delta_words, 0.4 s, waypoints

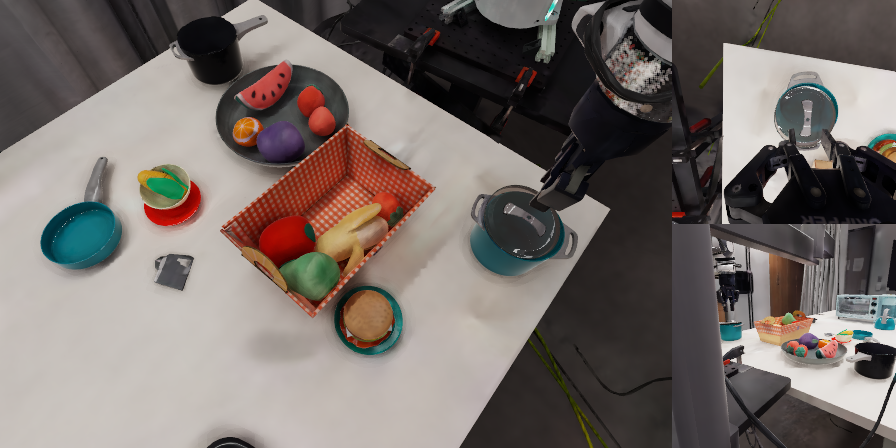R 267 394 246, 1 100 0, -55 1 -84, 40. Camera 550, 0 89 45, 100 0 0

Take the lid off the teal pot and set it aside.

R right 2 down 34 near 20 tipaway 9 cw 3 tipleft 5 close 1
